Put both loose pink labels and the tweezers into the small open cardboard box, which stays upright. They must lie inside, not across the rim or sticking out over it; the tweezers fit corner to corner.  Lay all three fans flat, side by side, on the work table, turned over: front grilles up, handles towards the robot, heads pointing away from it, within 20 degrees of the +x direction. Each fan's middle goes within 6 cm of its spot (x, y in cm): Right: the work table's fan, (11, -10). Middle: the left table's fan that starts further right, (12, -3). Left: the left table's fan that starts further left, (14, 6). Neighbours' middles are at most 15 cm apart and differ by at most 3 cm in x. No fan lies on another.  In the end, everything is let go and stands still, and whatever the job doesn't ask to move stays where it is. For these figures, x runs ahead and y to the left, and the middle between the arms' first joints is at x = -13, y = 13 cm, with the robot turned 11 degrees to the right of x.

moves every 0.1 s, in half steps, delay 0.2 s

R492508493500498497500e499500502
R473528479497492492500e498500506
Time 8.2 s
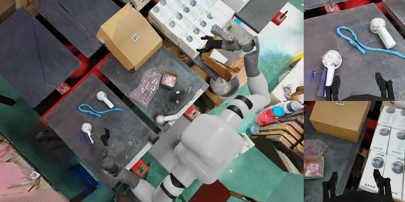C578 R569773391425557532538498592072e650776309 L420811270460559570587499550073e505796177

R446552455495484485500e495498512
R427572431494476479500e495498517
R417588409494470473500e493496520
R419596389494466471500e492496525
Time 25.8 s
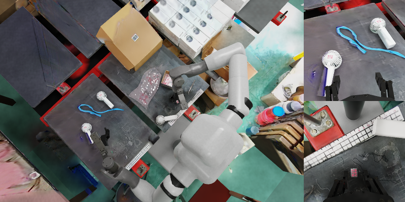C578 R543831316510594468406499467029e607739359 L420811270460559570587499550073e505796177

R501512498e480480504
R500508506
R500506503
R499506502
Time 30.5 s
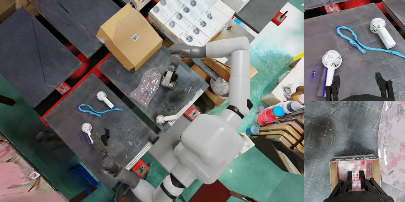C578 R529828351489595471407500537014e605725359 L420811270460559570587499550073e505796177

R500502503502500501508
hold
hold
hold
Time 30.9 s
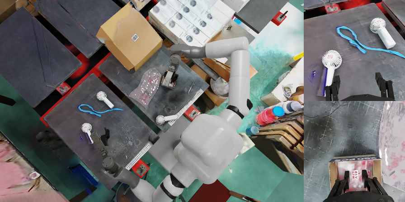C578 R529829351488595471407500537025e605725359 L420811270460559570587499550073e505796177

hold
R501488498
R500476500
R497468500
R496466502
R496466502
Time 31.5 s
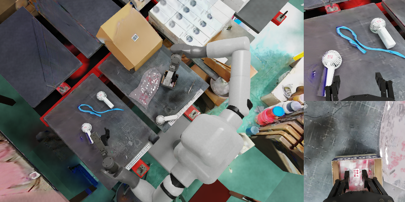C578 R529827351489595471407500537025e606725359 L420811270460559570587499550073e505796177

R496466502
R496466499e501478498
R497476500e498480499
R497490503
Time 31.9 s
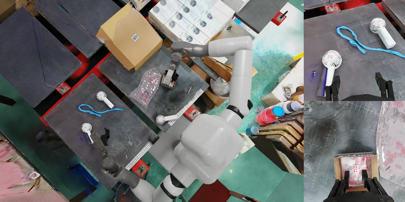C578 R529821351489595471407500537025e607722359 L420811270460559570587499550073e505796177

hold
hold
hold
hold
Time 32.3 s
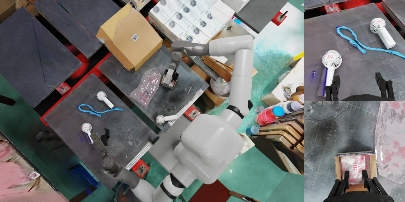C578 R529819351488595472407500537025e609720358 L420811270460559570587499550073e505796177

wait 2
R511498502e508500499
R544496507501502496500e538500493
R584494510504504493500e576504487
R611492504505506494500e606508473
R620490491504506495500e623516459
R613488474504506498500e626526448
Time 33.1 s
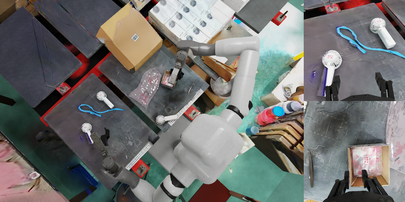C578 R538818352491596473407501537025e615720357 L420811270460559570587499550073e505796177

R594488463503506503500e615534439
R572490457502506504500e597538438
R549492463502506504500e570534447
R528496474e540522466
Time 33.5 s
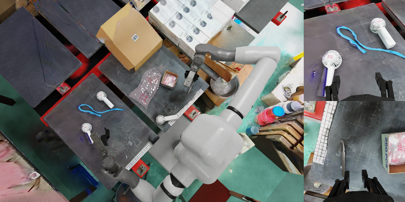C578 R562816348491597477409501541025e641726347 L420811270460559570587499550073e505796177

R511498488e515510486
hold
hold
hold
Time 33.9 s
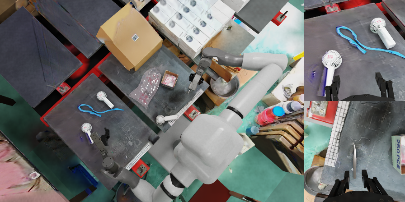C578 R567815343489597478410500543025e649730340 L420811270460559570587499550073e505796177

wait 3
R500512500
R500524500500502500500
R504528498
R504526498500504500500
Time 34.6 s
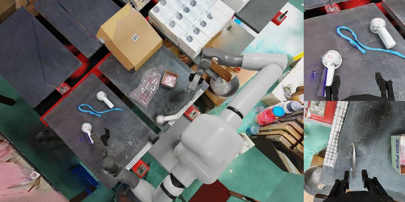C578 R567816343489597478410499543025e649730340 L420811270460559570587499550073e505796177

R501522498
R501520498
R502516501500502497500
R502516501
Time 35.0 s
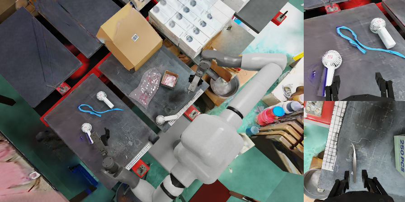C578 R567821343488597478411499545025e648729341 L420811270460559570587499550073e505796177

R500516500
R501516498500502500500
R501514498
R503512500
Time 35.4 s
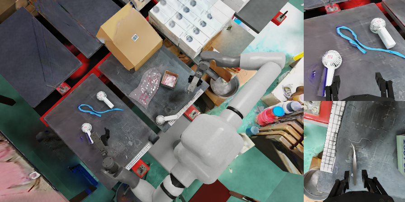C578 R567824343489597479411500546025e647729342 L420811270460559570587499550073e505796177

R502510501500502500500
R502510501
R501510498
R501510498
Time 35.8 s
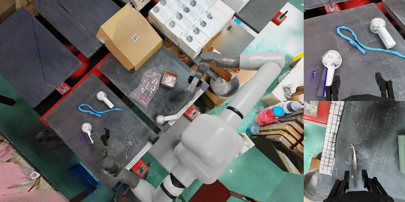C578 R567826343488597479412499547025e646729342 L420811270460559570587499550073e505796177

R502510501498502499500
R502510501
R502510501
R500510500
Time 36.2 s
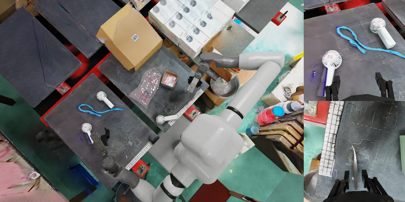C578 R567828343488597479412499547025e646728343 L420811270460559570587499550073e505796177

R500510500
R501510498500502500500
R501508498
R501506498
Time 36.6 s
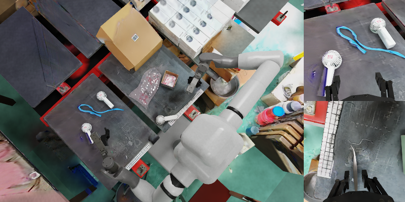C578 R567829343488597479412499548025e645728344 L420811270460559570587499550073e505796177

hold
hold
hold
hold
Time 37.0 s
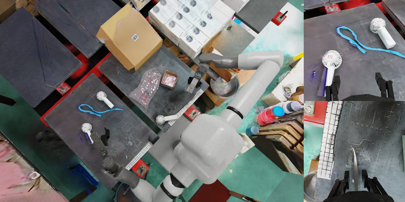C578 R567830343488597479412499548025e645728344 L420811270460559570587499550073e505796177

R502512501
R500524503
R501518498
R501512498
R500510500
R501510498
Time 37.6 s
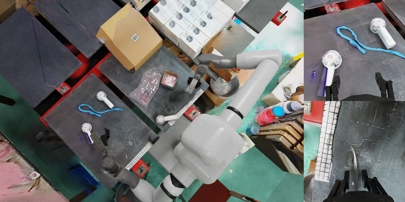C578 R567833343488597479413499549025e643728345 L420811270460559570587499550073e505796177

R501508498
R500506500
R500504500e501510498
R500506500500500500483e503510497
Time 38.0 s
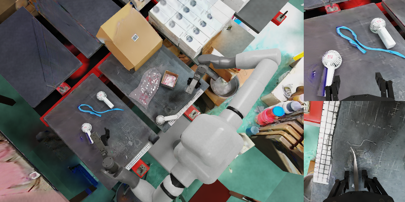C578 R567835343488597479413500549025e642728346 L420811270460559570587499550073e505796177

R504508498498500499483
R506506500501500498489
hold
R502490501
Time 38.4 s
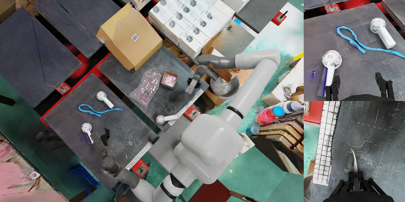C578 R567836342488597478412500548009e642729346 L420811270460559570587499550073e505796177

R502478501
R497468503
R495468503
R495468503
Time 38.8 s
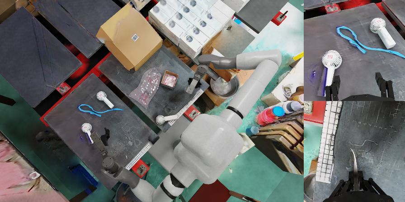C578 R568834342489597479412501548009e643729345 L420811270460559570587499550073e505796177

R496468502
R497480503
R496480502
R499472502
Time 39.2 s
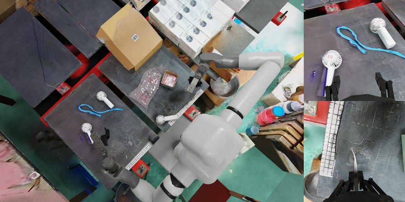C578 R568828342489597479412500548009e646729343 L420811270460559570587499550073e505796177

R496466502
R496468502
R496468502
R496468502
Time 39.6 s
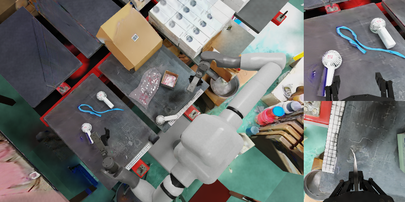C578 R568823343489597479412500548009e648729341 L420811270460559570587499550073e505796177

R496478502
R497490500
hold
hold
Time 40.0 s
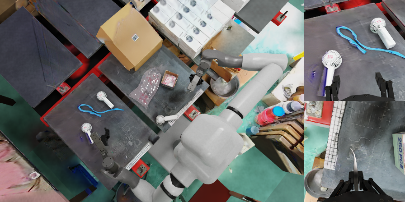C578 R567818343488597479412500548009e649729340 L420811270460559570587499550073e505796177

hold
R489498504499504502500e496498505
R467496508498514506500e485496514
R437494517498526509500e469492526
R415494524498534509500e454490537
R402494533498540509500e441490544
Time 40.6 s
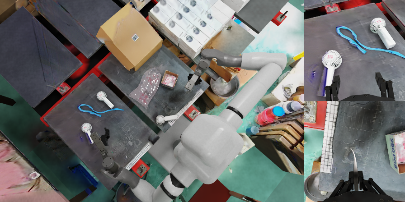C578 R562817343484596479417498555009e647729342 L420811270460559570587499550073e505796177

R399496536499546504500e432494544
R406502537498546499500e425498543
R418508529500542494500e423500539
R435512523499538492500e430502532
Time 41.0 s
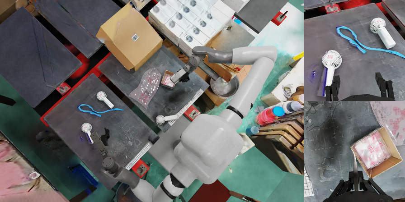C578 R542816350473595484439496579009e635727350 L420811270460559570587499550073e505796177

R451512513501530490500e439504524
R468510506501520490500e451506516
R482506500501510493500e470504511
R492504501e486502504
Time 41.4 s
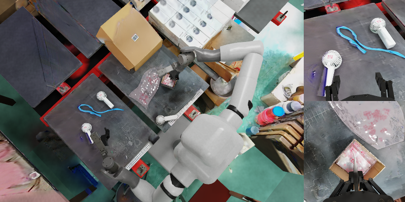C578 R530818354476597490461499592009e622727356 L420811270460559570587499550073e505796177

hold
hold
hold
hold
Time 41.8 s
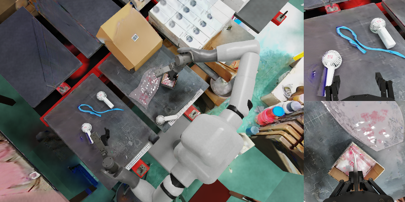C578 R528818354478597492463500593009e619728357 L420811270460559570587499550073e505796177

L508498509500504500500e497500500
L534496537499516502500e490500505
L567494572497530503500e481498507
L604490599497544503500e472496510
L637490607496556505500e464494514
L665494602493564505500e460492515
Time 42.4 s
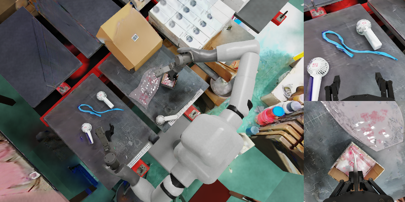C578 R528818354478597492464500593009e619728357 L430810279471560574593500537073e502796178

L686502586490568505500e457490516
L695510562488570505500e456488517
L696520531485570505500e457486516
L686526503483568507500e458484514
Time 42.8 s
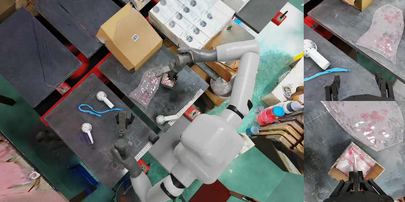C578 R528818354478597492464500593009e619728357 L459810297499564577600503498073e496794181

L666532478482562505500e463484512
L641532461482554505500e467484511
L610528456485544505500e472486508
L580520461488532505500e479488506
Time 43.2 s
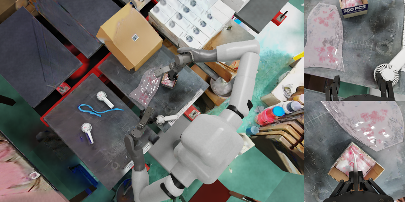C578 R528818354478597492464500593009e619728357 L501816297533574559585503448073e487791184

L545512473492520503500e488494505
L518504489497508500500e496496502
hold
hold
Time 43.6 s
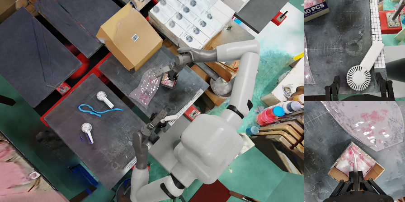C578 R528818354478597492464500593009e619728357 L515820290542579545573500432073e483789185

hold
hold
R497512503500502500500
R496524505500504500500
R497524503
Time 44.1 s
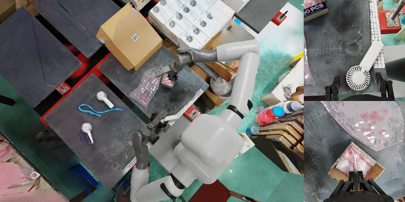C578 R528819354477597492464500593009e619728357 L515820290542579545573500432073e483789185

R499518502 L503512500e478482494
R500514500 L504524501e481482491
R501516498 L497534497
R501520498 L501532498
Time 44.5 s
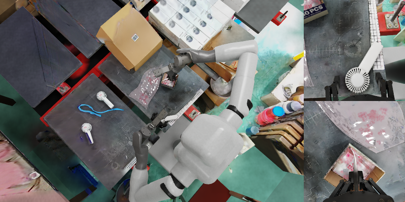C578 R528823355477597492465499594009e617730357 L515821291543578546573500432073e482788184

R501526498 L501534498
R503528500 L500532500
R505530497 L501532498e500498494
R504522498 L500524500e497496495
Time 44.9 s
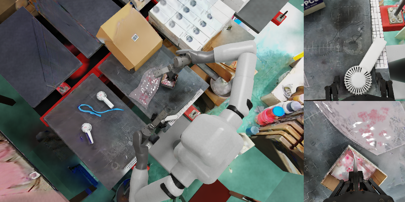C578 R527826355477597492465499594009e616731358 L515827291542579545573500432073e482787183

R503518497e493494502 L497520497
R503520500e490494502 L497516500
R503512503500500500511 L498512499499498502474
R502504501500500500511 L501506498499498502474
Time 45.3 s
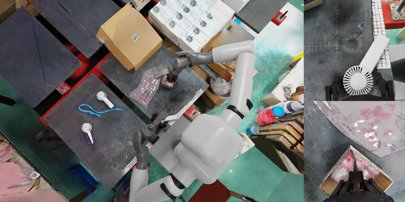C578 R528831355477597492465500594009e615732358 L515832291542578545573500432073e482787182

R500500500500500500508 L500500500500498500484
L502500501500500500487
L500500500498500499487
L500500500498500499487
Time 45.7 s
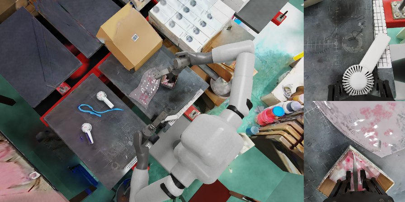C578 R528832355477597492465500594019e614731358 L515833290541579545574500432060e482787182

hold
R500488500 L500490500
R500476500 L500478500
R500468500 L500470503
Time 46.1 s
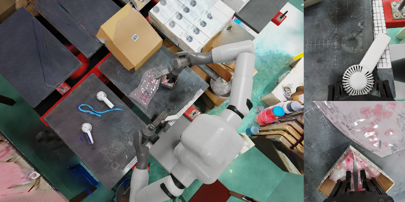C578 R528832355477597492465500594019e615731358 L515833290542579545574500432061e482787182

R499468502 L499470502
R499468502 L499470502
R497468500 L499470502
R497466500 L499470502
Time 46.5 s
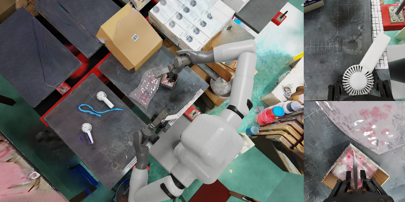C578 R528827355478597492466500594019e616729358 L516828290542579545574499432061e481787183

R499474502 L498476499e482486500
R499474502502500501525 L498478499e480484501
R500472500500500500525 L497478500
R498468499500500500516 L499474502
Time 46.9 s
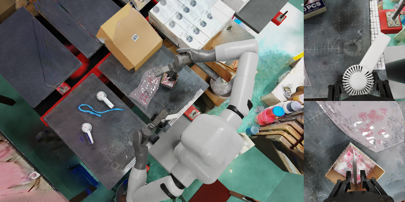C578 R528821355477597492466500594024e617727357 L516823290542579545574499432061e478785184

R499468502e504476498 L500472500
R497466500e505476497 L500472500
R497466503 L500472500
R500468500 L500472500e480484504
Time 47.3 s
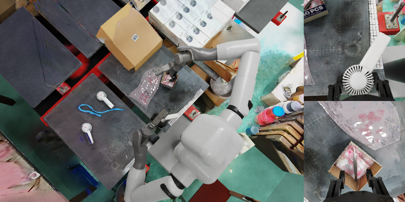C578 R528815355478597492466500594044e618724357 L515818290542579545574499432061e476784185

R500472500 L499472502e478482504
R500484500 L494486500
R500492500 L498494499
hold
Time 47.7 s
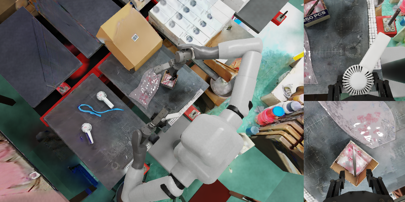C578 R528810355478597492466500594044e619722357 L515813291542579545574499432061e473782187

hold
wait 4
L499500502503500500490e501500498
L499496504506502500490e501498496
L499490507507506498490e498496496
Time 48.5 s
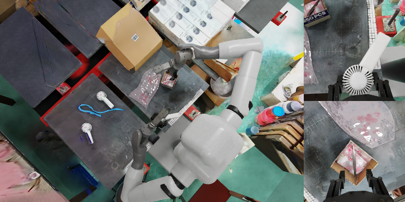C578 R528809355478597492466500594044e619722357 L515813290542579545574500432061e473781187

L495484512513510498490e494492495
L491480516515512498490e494488489
L487476518518512497490e492488488
L489466519522512496490e492486485
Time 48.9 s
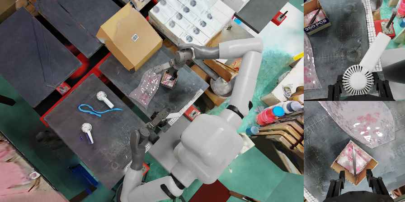C578 R528809355477597492466500594044e619722357 L516810292546575548569504428061e472780185

L486460519525514496490e492482482
L484454518528514495490e492482482
L481446518531514495490e492480482
L480438517534514495490e492478482
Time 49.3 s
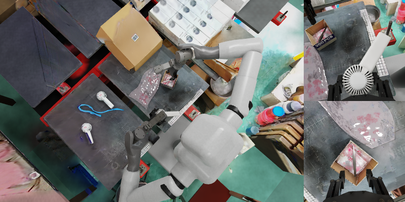C578 R528809355477597492466500594044e619722357 L515802296554564554561514422061e470777182

L478432516537514495490e492478482
L475426513538512496490e493478481
L475422507538510496490e493476481
L475418502538510496490e493476481
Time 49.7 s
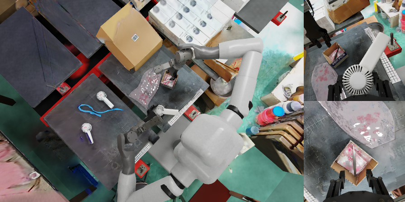C578 R528809355477597492466500594044e619722357 L512788299564546562553532421061e469773179

L473416498540510497490e495478482
L471416496540508497490e496478483
L473420492537506498490e495478485
L474426488533504499490e496480486
